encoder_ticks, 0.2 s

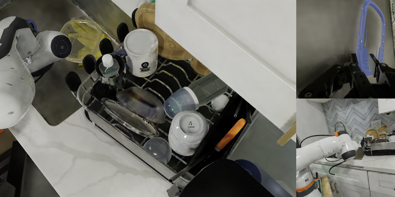R joints 161 -79 -126 -117 -22 152 8, 297 474 -217, -52 56 -64, -20 65 73, 25. Camera 692 -313 780, 3 46 -89, 100 -7 0
3881,1154,618,721,1800,3776,2144,25

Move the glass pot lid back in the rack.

3837,1143,633,718,1785,3748,2140,25
